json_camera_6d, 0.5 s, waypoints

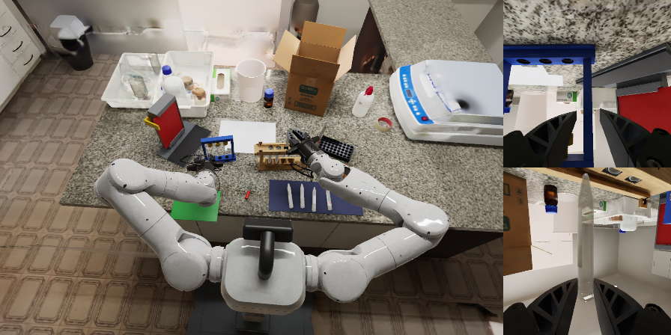R 159 -149 1077, -50 -68 53, -86 42 -28, 15. L -209 -53 1189, -15 -53 83, -99 13 -10, 37. Camera 1079, 1 -54 -84
{"right": {"position": [0.159, -0.149, 1.077], "rotation": [0.030, 0.595, 0.803, -0.863, 0.420, -0.279], "gripper": 0.015}, "left": {"position": [-0.209, -0.053, 1.189], "rotation": [0.055, 0.837, 0.544, -0.987, 0.129, -0.097], "gripper": 0.037}}

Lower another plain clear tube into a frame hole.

{"right": {"position": [0.158, -0.120, 1.122], "rotation": [0.030, 0.594, 0.804, -0.863, 0.420, -0.279], "gripper": 0.000}, "left": {"position": [-0.209, -0.054, 1.189], "rotation": [0.056, 0.837, 0.544, -0.987, 0.129, -0.097], "gripper": 0.036}}
